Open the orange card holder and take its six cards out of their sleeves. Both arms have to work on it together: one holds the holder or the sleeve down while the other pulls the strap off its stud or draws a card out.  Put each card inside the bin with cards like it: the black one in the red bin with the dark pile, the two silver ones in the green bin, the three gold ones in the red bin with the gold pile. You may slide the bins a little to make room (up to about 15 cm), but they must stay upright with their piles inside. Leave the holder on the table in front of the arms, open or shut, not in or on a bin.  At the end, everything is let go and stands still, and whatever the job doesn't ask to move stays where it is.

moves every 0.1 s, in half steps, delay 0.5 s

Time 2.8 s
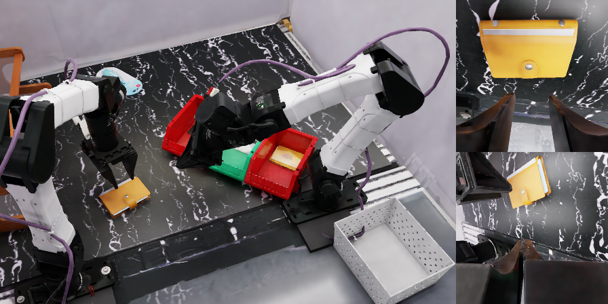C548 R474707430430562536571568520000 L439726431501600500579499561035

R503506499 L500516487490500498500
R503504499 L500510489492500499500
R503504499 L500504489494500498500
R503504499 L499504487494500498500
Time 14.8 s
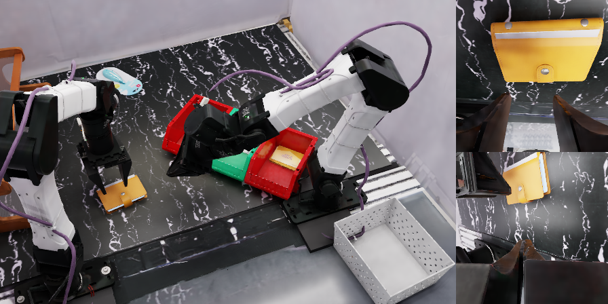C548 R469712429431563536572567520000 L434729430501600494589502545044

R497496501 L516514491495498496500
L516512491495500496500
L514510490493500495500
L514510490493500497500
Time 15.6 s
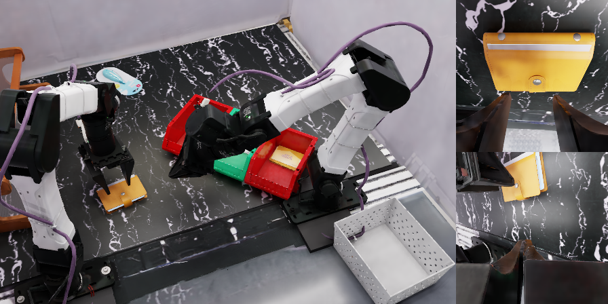C548 R470713428431563535572566521000 L435731432502600496586500550044

hold
hold
hold
L499504497
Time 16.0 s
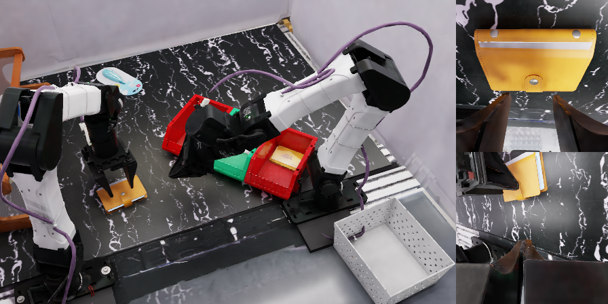C548 R470713428431563535572566521000 L437732431503600493586501550044

L501510498
L501516496
L503522497
L504522500
L505518504
L502518505
L502518505
L503520503
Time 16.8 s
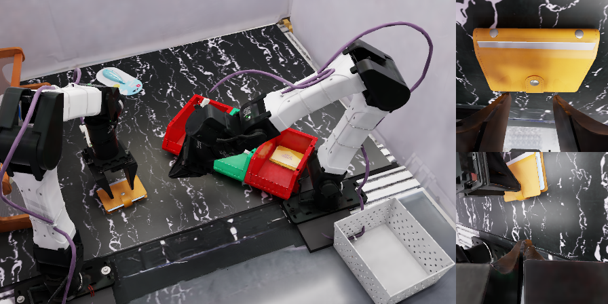C548 R469712428431563535572567521000 L437734430503600492586502551044

L502522505
L502522505
L500522504
L500500500500500500500
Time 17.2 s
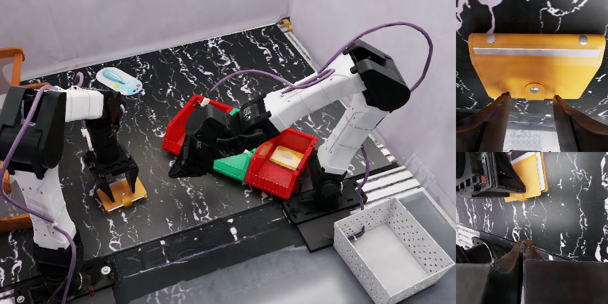C548 R469712428431563536572567521000 L437736430503600492586502550044

hold
L500498500
L499498502
L499496504
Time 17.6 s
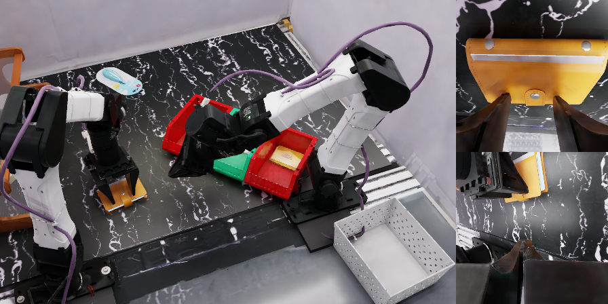C548 R469712429431563536572567521000 L437738430503600492586502551044

L499494504
L499492504
L497490503
L497488503
L496486505
L497486503
L497486503502500501460
L497486503502500501460
L496488505502500501469
L496488505502500501482
L495488507502500501482
L497488507502500501482
L499490508
L498494506
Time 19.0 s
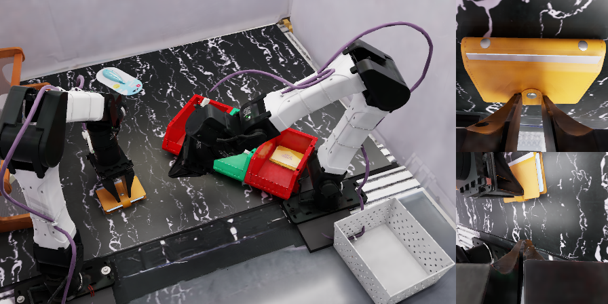C548 R469712429431563536572567521000 L438737429503600491586502551019

hold
hold
L493500497502508501490
L486500493502516501490
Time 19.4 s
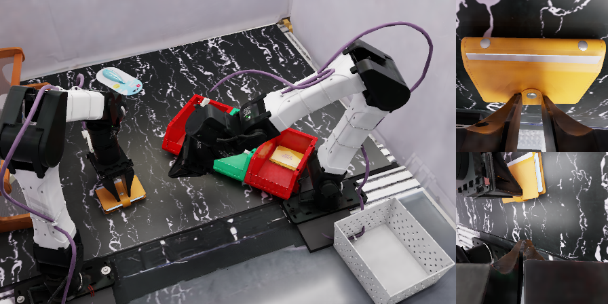C548 R469712429431563536572567521000 L438736430503600491586502551019

L481500489503528499490
L476502485502536501490
L474504479500542500490
L474508473499546502490
L473510471497550503490
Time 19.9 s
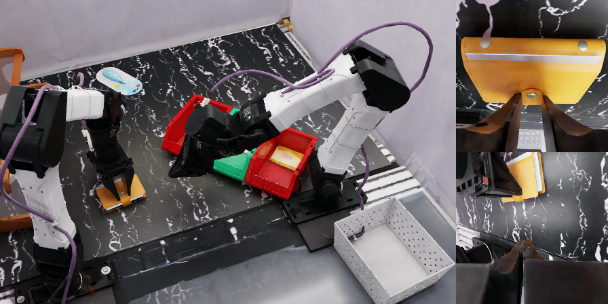C548 R469712429431563536572567521000 L437736430503600491587502549019

L471512468497552503490
R474514495 L473510471497550503490
R448528491 L474512471497548503490
R430538487 L477510475497544503490
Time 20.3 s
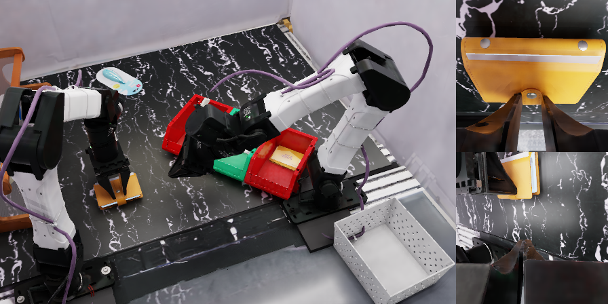C548 R469712429431563536572567521000 L435735430503600493594500535019

R422546486 L477510475497544503490
R418538485 L479510475496544500490
R416530484500500506500 L480510473496542500490
R415532483500500506500 L480510473496544500490
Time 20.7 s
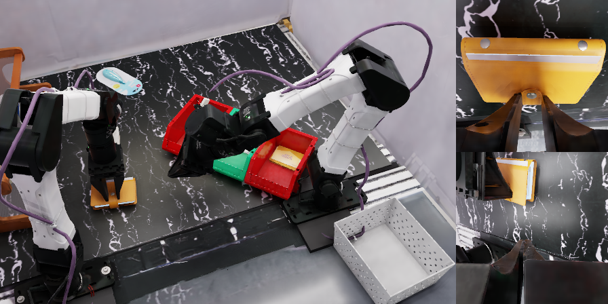C548 R467713428431563536572567520000 L432735427501600493599500514019

R416536484500500506500 L480510473497546503490
R425538485 L479510475497544503490
R440544488 L484510479497532503490
R456544492 L489512483497522503490
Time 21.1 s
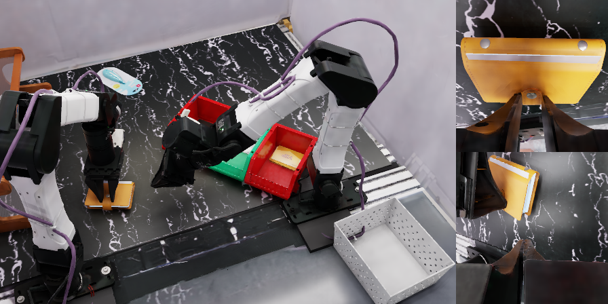C548 R457721427433565536573565520000 L430735426500600493600500498019

R468538494 L495512485495512502490
R478536496 L497512484496508500490
R484532498 L497512484496506500490
R489530500 L497512484496506500490
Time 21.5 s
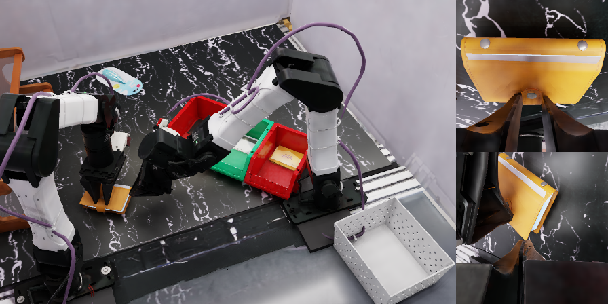C548 R444727425432564536572566520000 L427735424498600493598500479019

R494524500 L499510487497506501490
R497524501 L500506496
R500526500 L502504501
R501532503 L505502504
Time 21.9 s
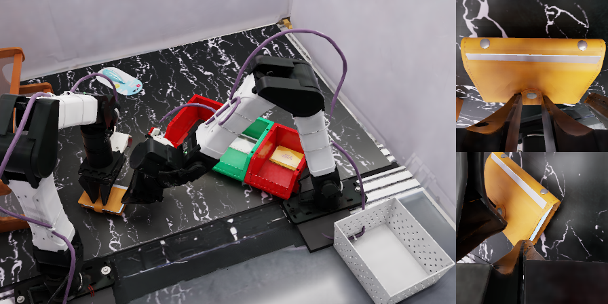C548 R440733424431563536572567520000 L426735424498600493597500475019

R504536501 L505500504
R506538502 L505500504
R508534501502498494500 L505500504
R511534500501498492500 L505498504
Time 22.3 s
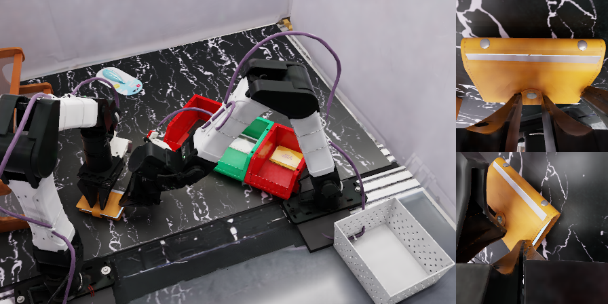C548 R438734424430562535571568520000 L426736422497600491596501473019

R513534500501498492500 L505498504
R515534499502498490500 L504498501
R515534499502498490500 L503498503
R515534499502498490500 L504498501
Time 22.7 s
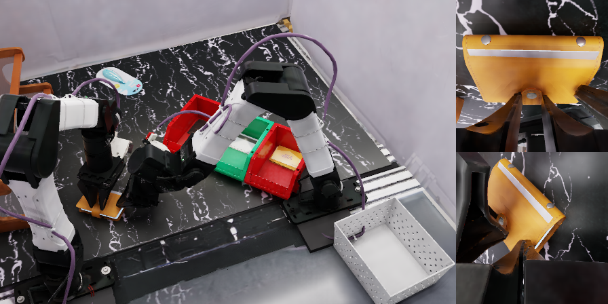C548 R437735424429561536569569520000 L425736422495600491596502472019

R517532500502498490500 L504500501
R517532500502498490500 L504500501
R517532500502498490500 L504500501
R517532500502498490500 L504500501
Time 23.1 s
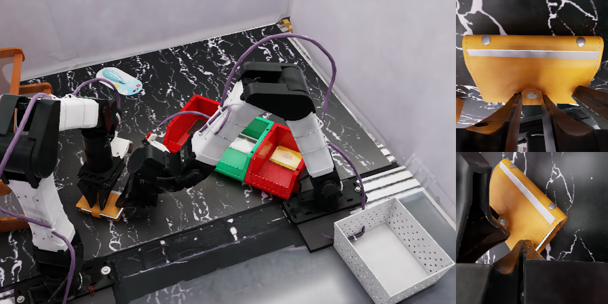C548 R436735424428560536569570520000 L425736422495600491596502472019

R519532501502498488500 L504500501
R520532499502498488500 L504500501
R520532499502498488500 L504500501
R520534499502498488500 L504500501
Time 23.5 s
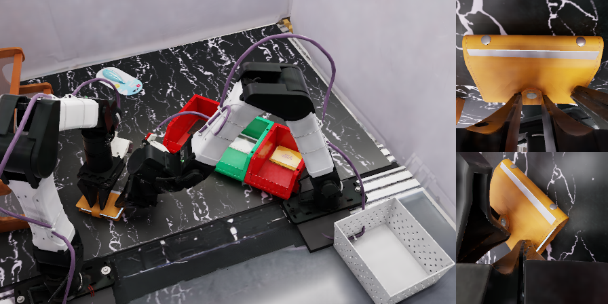C548 R436735424428560536568571519000 L425736422495600492596502472019

R519536501502498488500
R519536501502498488500 L504496501513498494490
R521536501502498488500 L503492499527498491490
R522534499500498487500 L503486499540498485490
R522534499500498487500 L503482499547498483490
R523534500501498485500 L503484499547500481490
R525538501502498484500 L506486500548502480490
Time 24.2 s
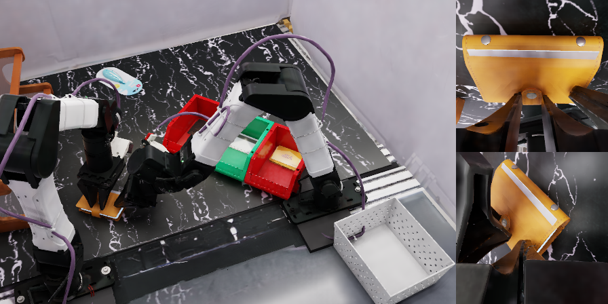C548 R436735424428559536568571519000 L425736422496600492596502472019

R527538502502498484500 L507490498546504479490
R527540502502498484500 L507490498546504481490
R543516495511490483500 L507496498534506483490
R557490489518484479500 L508500501524506488490
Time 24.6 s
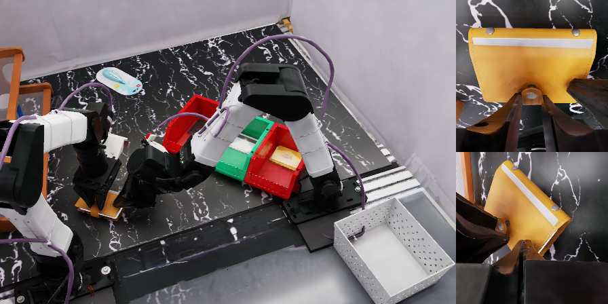C548 R435734424427558536566572519000 L425734421500599516596504474019

R570468483525478479500 L507504503514506490490
R581448488536470479500 L500510504506520496490
R581428490540464483500 L487512506501532503490
R568420500543462493500 L483514506498544506490
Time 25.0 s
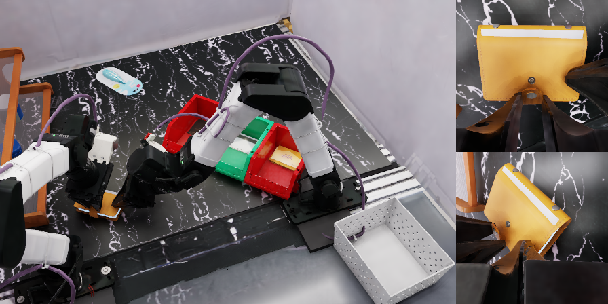C548 R435734424426557536566573519000 L424732419508591541597503476019

R559418509544460497500 L481514506497552507490
R556434515543458499500 L483514504497558507490
R556446516544458497500 L483508504497560507490
R554452516544454497500 L486502508500562506490
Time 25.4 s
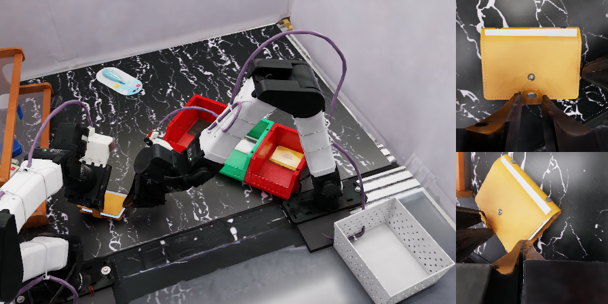C548 R444732422428561534570562536000 L426731419516587547596498471019

R549450523542454501500 L486500508500562506490
R547450524540454502500 L487502506500562506490
R544450520539454504500 L486504503498562506490
R541446517540452506500 L487504501498562506490
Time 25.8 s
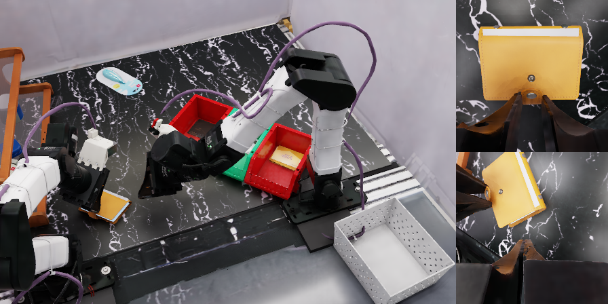C548 R453724423425557532563550559000 L424733419525588541587498452019

R541448515540450506500 L487504501496562505490
R541450517540450506500 L486508497495562507490
R541452515541450505500 L483510494493560508490
R542458513539452504500 L483512489493556508490
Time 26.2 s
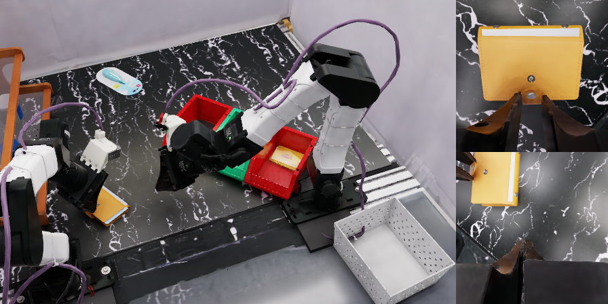C548 R462721428422556529552533579000 L422733420533588533572499431019

R540466508533456502500 L483512487493552508490
R536472507530462500500 L484510486493544508490
R524478498521470501500 L485510484491532507490
R520482497516474502500 L487510484489522507490
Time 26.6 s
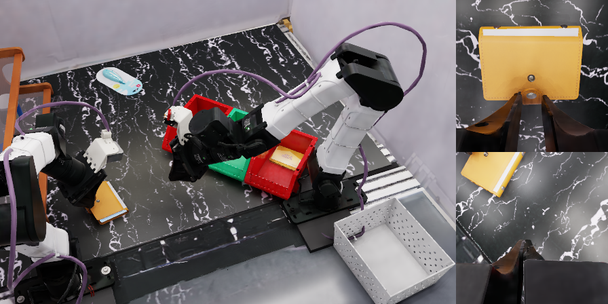C548 R469717432417552523535517592000 L422732423541588526552501414019

R518484496514478503500 L487510482489514507490
R520482499513480505500 L487510482487508506490
R520478499512480507500 L487510482487506506490
R517476500512480507500 L487510482487504506490
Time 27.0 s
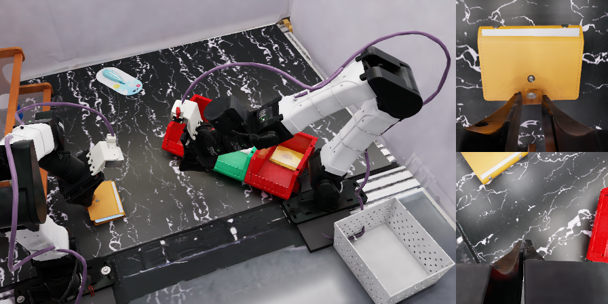C548 R474714435415550517520502598000 L421733423544588518533503406019

R517476500511480506500 L487510482490504505490
R512480496507484505500 L488508485492502505490
R509484493504486506500 L489504489494500504490
R503484491502490507500 L493502495
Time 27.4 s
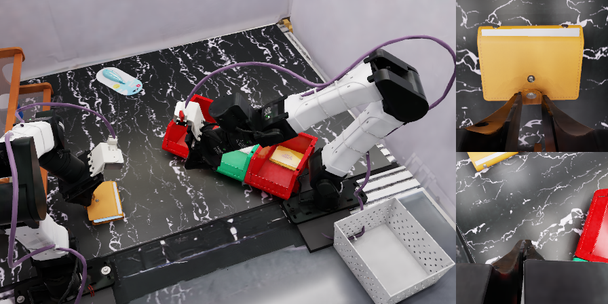C548 R476714436415551514513494599000 L421733423544588517530503405019

R501484492499492508500 L496500500
R501482492499494508500
R501482492499494508500
R500482494499494508500
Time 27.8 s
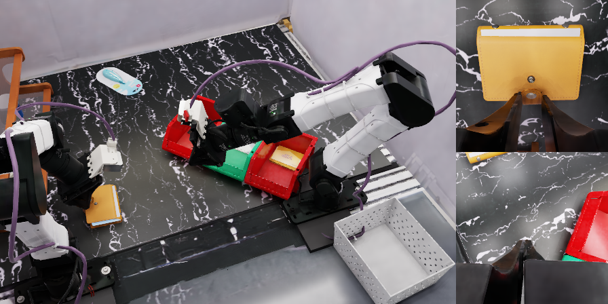C548 R478713437415551512508490599000 L420734421544589512528499404019

R500488496498496506500
R499496497
hold
hold
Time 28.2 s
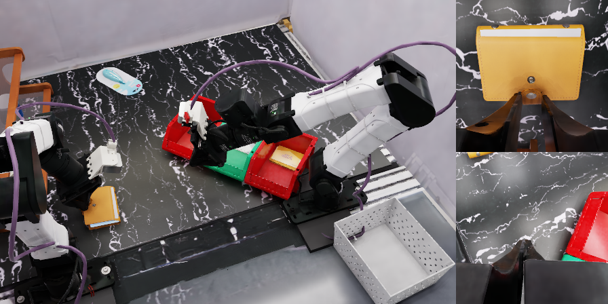C548 R478712436415551511506489599000 L419734421543590511527499404019

hold
hold
R497498501513490500514 L499500502502500501532
R498498499524478498510 L499500502502500501532
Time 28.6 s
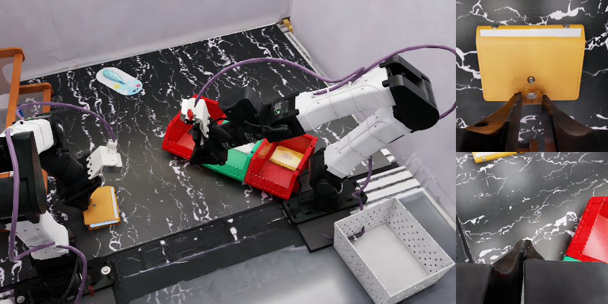C548 R479711436413549509504490599000 L419734421543590511527499404019

R498498499535468498509 L499500502502500501529
R498498499540462496500
R500500500542460496500 L501476503494486498500
R500500500544458495500 L501454503488470498500
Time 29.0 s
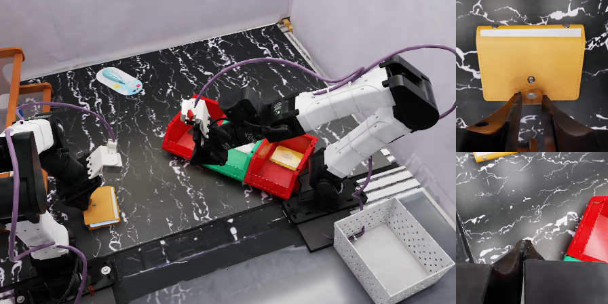C548 R479711436413549508504490599001 L419734421543590511528498404021

R501500498545458493500 L500446506484458496500
R501502496545456493500 L502452501478452496500
R501502496544456491500 L503470493474448495500
R501500498543456493500 L503480493470446495500
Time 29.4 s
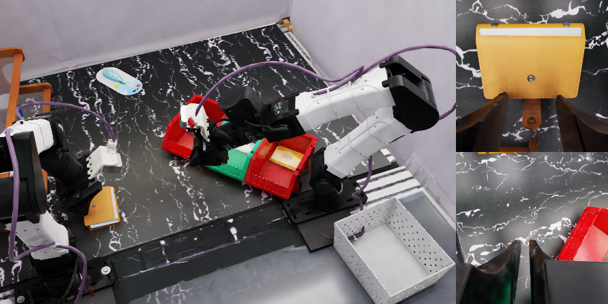C548 R478711436413549503489474596010 L419734421542590511529498404050

R499498497543456493500 L501488498470446495500
R497494497543456493500 L499492502470446495500
R495492496545456493500 L499494504472446494500
R493488497545456493500 L498496506474444495500
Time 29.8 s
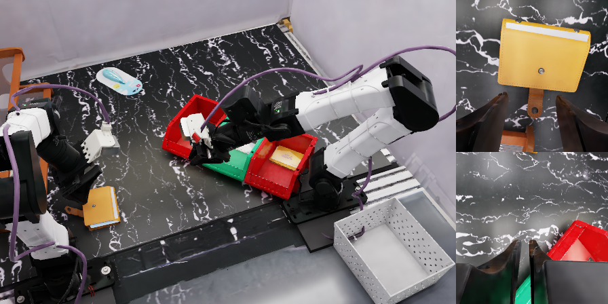C548 R479711435414551496470456585010 L418726424540590515548493412050

R493488497544456495500 L497498507474444495500
R494488498543456495500 L497498509474444497500
R494490498543456493500 L496498511474446497500
R495490496543456493500 L495498513475446497500
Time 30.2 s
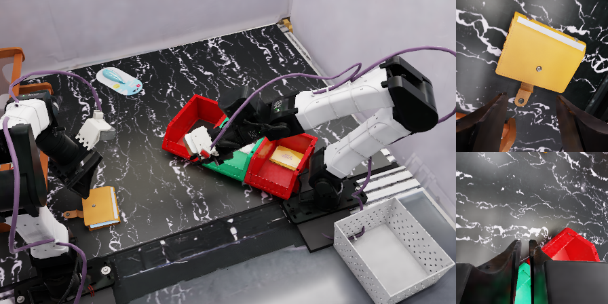C548 R480712435417555491455444569010 L418724425539591513566483427050

R495490496543454493500 L496500511476446495500
R498492495541454492500 L498502512476446495500
R498494495541454492500 L498504510476444495500
R498494495541456492500 L498506512475446497500
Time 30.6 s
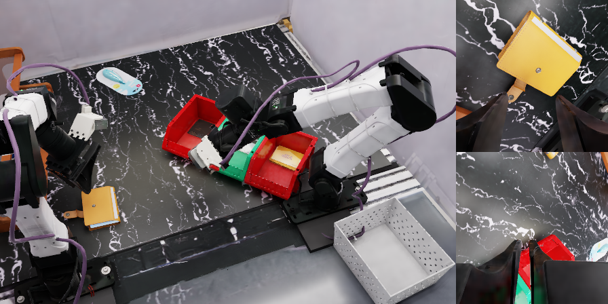C548 R480712435420559487442433546010 L417723427537592513582474449050

R498494495541456492500 L498514512475446497500
R500494496541456492500 L495520513475446497500
R500494496531466492500 L497524509482454497500
R499494497519478494500 L497522509487464500500
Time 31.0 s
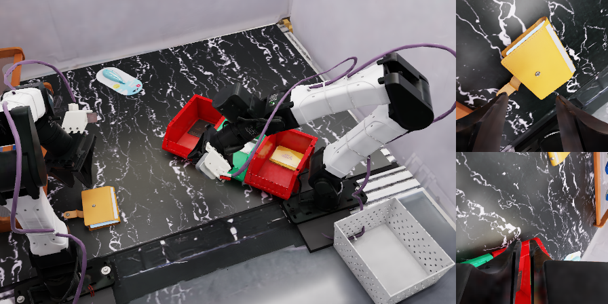C548 R479712436426565484433427515010 L417723429535593511592468478050

R499494497508488495500 L499522508493472502500
R499492497504494495500 L500526504494478500500
R496492499 L500532500492480499500
R496492499 L501534496490482498500
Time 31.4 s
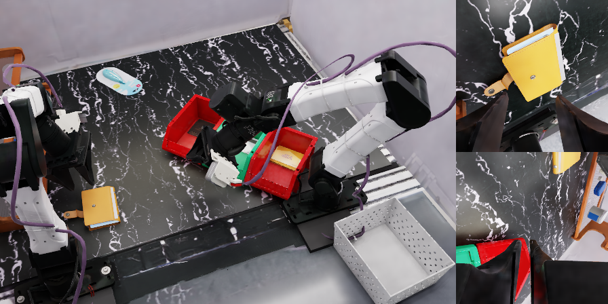C548 R479712435431570483431429488010 L417726429535593507593465507050

R496494499 L500528494492488499500
L502522494496494500500
R503502499 L500516494
L501516492
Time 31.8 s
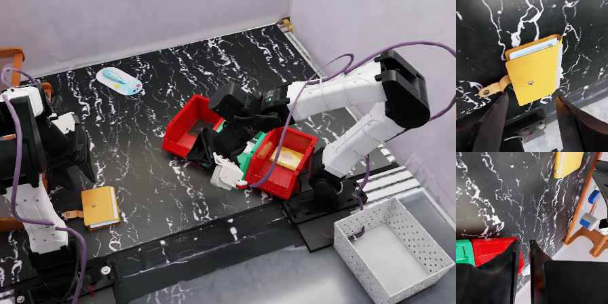C548 R480712435432571482431430482010 L416727431533594509592465519050

L501516492
L501516492
L501512492
L501508496
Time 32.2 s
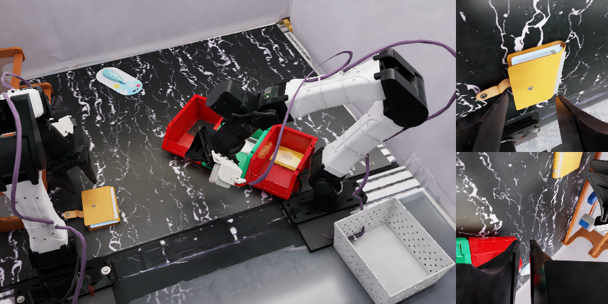C548 R479711435433572482430431482010 L416728432533594509591466525050

L500504500
hold
hold
hold
